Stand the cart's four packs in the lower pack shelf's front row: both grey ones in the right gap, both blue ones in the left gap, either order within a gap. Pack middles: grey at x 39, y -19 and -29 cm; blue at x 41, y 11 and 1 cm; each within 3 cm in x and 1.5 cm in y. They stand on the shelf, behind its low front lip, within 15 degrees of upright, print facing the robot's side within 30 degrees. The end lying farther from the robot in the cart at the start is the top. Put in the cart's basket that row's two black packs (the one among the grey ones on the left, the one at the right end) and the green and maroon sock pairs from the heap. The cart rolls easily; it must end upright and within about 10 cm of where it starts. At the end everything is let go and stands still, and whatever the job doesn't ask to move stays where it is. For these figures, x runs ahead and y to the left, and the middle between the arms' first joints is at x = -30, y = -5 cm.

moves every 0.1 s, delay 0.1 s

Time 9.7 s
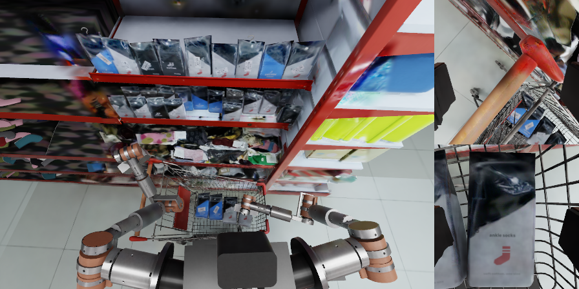C561 R547846314519595523596486476072e607760286 L391756359496596529576483563072e427745300

hold
hold
R499505499496501500460
R499511497492501501460
R499512497491501501460
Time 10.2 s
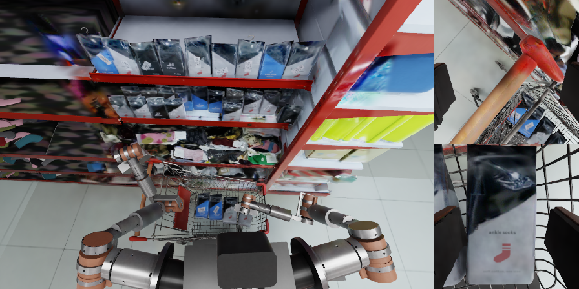C561 R546848313519596519596486476045e607760286 L391756359496596529576483563072e427745300

R500512497491502501464
R500512497491502501479
R500512497491502501500
R499512497491502501500
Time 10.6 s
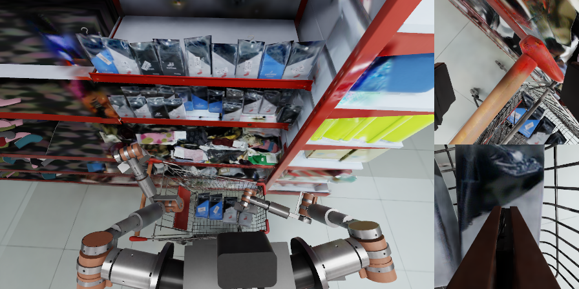C561 R546854311518598503596483476000e604759288 L391756359496596529576483563072e427745300

R499512498491501501500
R499512497491501501500
R499512497491502500500
R498512497490502500500
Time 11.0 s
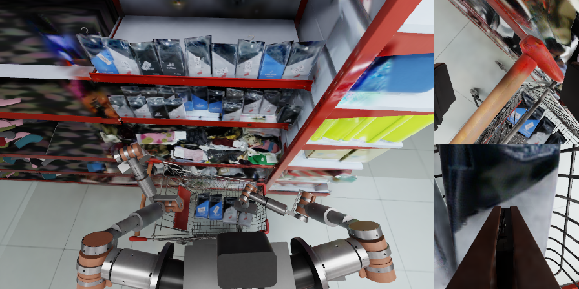C561 R547859310518598490595480477000e599757290 L391756359496596529576483563072e427745300

R498511498491502501500
R499511499495501501500
R500511499
R499506495500495502500
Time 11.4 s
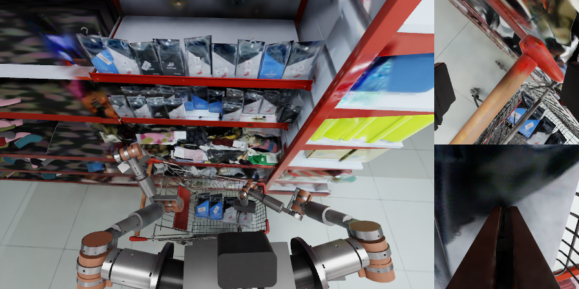C561 R546864309517597481595479478000e594755291 L391756359496596529576483563072e427745300

R498502492500490503500
R498501488499490503500
R498501486499491503500
R500501491499494502500
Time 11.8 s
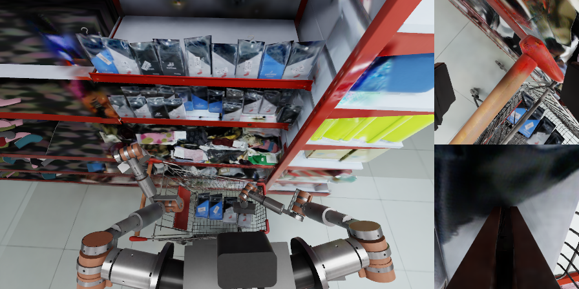C561 R544864306514598483598484491000e596757289 L391756359496596529576483563072e427745300

R500501491500496502500
R499501487500495502500
R500501488499496502500
R500500490499497502500
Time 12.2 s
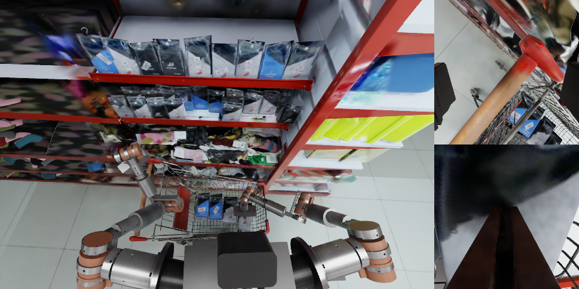C561 R544864302512598484599487498000e599758287 L391756359496596529576483563072e427745300

R500501488500497502500
R500501487500497502500
R500501488
R500501490500498500500
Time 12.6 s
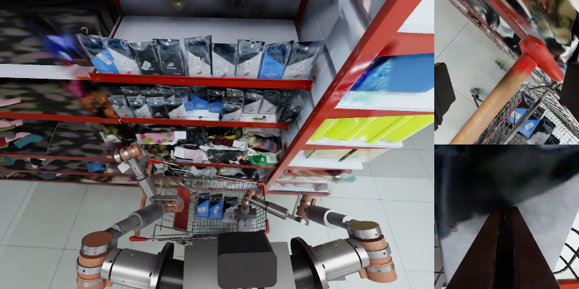C561 R543864297510598484599490501000e602760285 L391756359496596529576483563072e427745300

R501500491
R501500491
R501501492
R500495497
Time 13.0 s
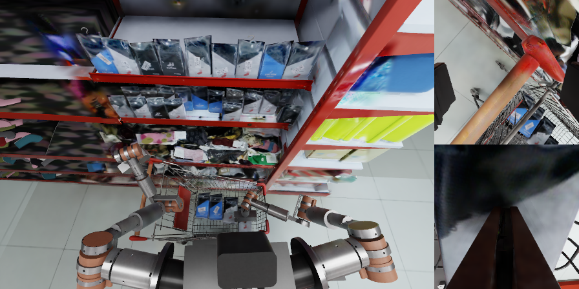C561 R543864295511598485599490503000e603760284 L391756359496596529576483563072e427745300

R499489501
R499493500
R499492502
R499488503
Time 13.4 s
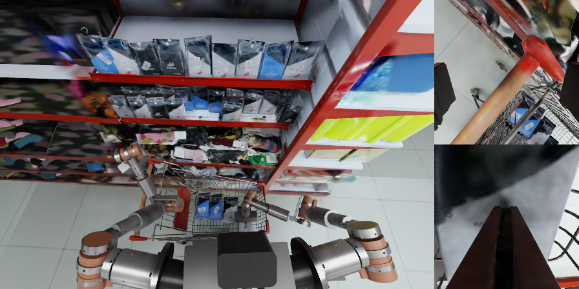C561 R544862294512598484599489503000e604760284 L391756359496596529576483563072e427745300

R499492503
R500498501
hold
hold
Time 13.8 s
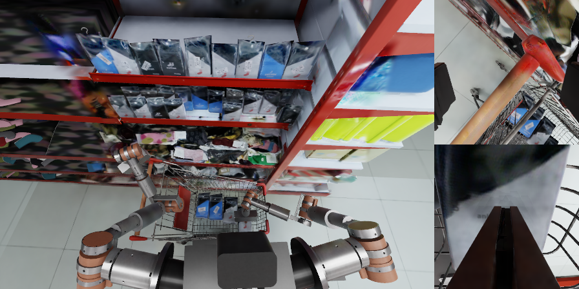C561 R544859294512598484599489503000e605760285 L391756359496596529576483563072e427745300

hold
R499502508502502500500e500499503
R499508528508510501500e501497508
R499512551514518503500e503495514
R502512566517522504500e503493517
R503509570518522505500e503492518
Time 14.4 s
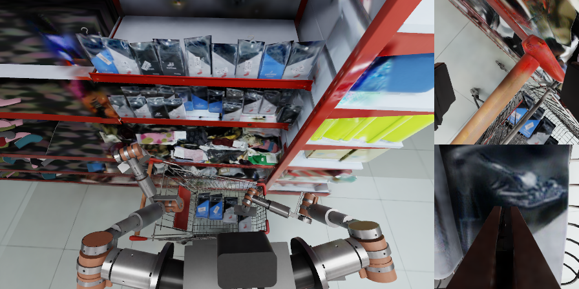C561 R542863313505600499597495478000e606758289 L391756359496596529576483563072e427745300

R503505560515518505500e502492516
R503502538509511503500e501495510
R501500515504504501500e500498504
R500500503
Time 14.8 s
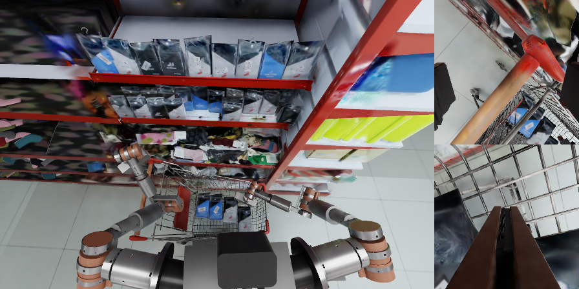C561 R543865330500599514592505460000e606756294 L391756359496596529576483563072e427745300

hold
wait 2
R501502499
R502505498
R502506497500499500500
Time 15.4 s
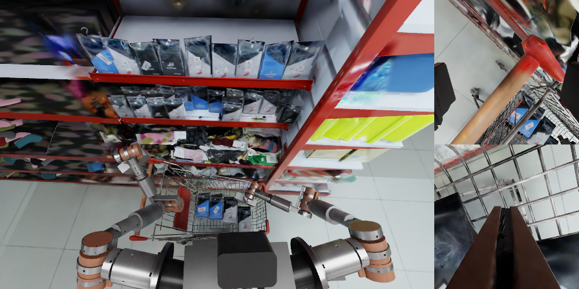C561 R543866330500599514592505461000e606756294 L391756359496596529576483563072e427745300

R503506497
R502509497
R502511498
R501509498
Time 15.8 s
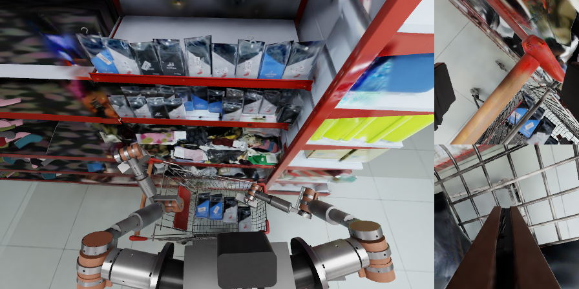C561 R544869329500599514592505461000e606757293 L391756359496596529576483563072e427745300

R501508499
R501508499
R501507499
R500506497
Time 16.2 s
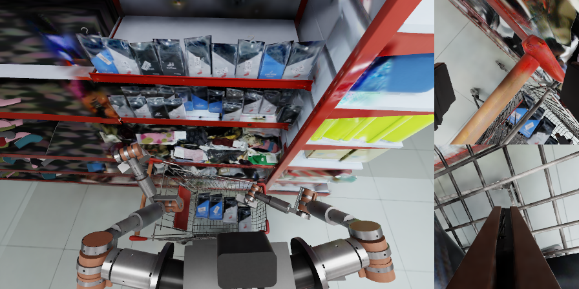C561 R544872329500599514592505461000e603757292 L391756359496596529576483563072e427745300

R500506496
R500505497
R500502497
R500501495
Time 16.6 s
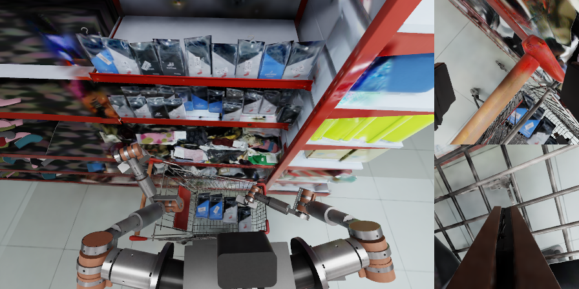C561 R545874328500599514592505461000e603757291 L391756359496596529576483563072e427745300

R500501496
R500501496
R500500496
R499500495
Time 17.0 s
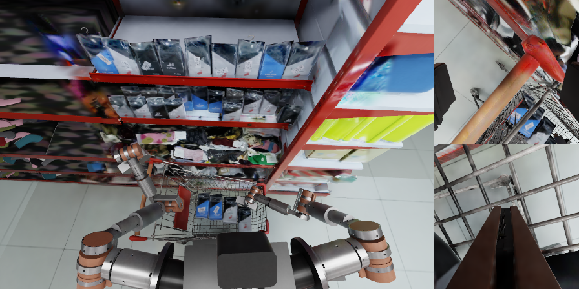C561 R544874326500599514592506461000e603757291 L391756359496596529576483563072e427745300

R500500496
R500500496
R500500497
R500500497
